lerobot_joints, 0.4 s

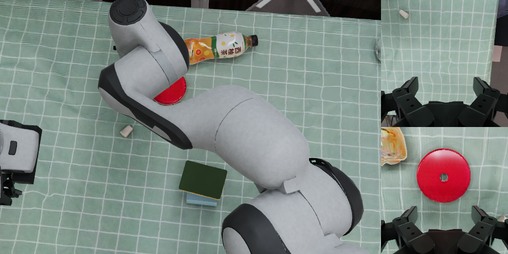R joints 19 58 23 -67 -23 121 88, 625 180 49, -1 -1 -100, -100 -4 1, 85. L joints 13 -32 5 -155 4 123 58, 340 364 254, 0 0 -100, -100 -4 0, 85. Camera 217 26 1088, 27 3 -96, 11 -99 0
{"right_j1.pos": 19.4, "right_j2.pos": 58.1, "right_j3.pos": 23.4, "right_j4.pos": -67.2, "right_j5.pos": -23.1, "right_j6.pos": 120.6, "right_j7.pos": 87.5, "right_grip.pos": 99, "left_j1.pos": 12.8, "left_j2.pos": -32.3, "left_j3.pos": 5.5, "left_j4.pos": -155.0, "left_j5.pos": 3.6, "left_j6.pos": 123.0, "left_j7.pos": 58.3, "left_grip.pos": 100}

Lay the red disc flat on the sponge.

{"right_j1.pos": 19.2, "right_j2.pos": 57.7, "right_j3.pos": 23.4, "right_j4.pos": -68.1, "right_j5.pos": -23.1, "right_j6.pos": 121.0, "right_j7.pos": 87.6, "right_grip.pos": 100, "left_j1.pos": 12.8, "left_j2.pos": -32.3, "left_j3.pos": 5.5, "left_j4.pos": -155.0, "left_j5.pos": 3.6, "left_j6.pos": 123.0, "left_j7.pos": 58.3, "left_grip.pos": 100}
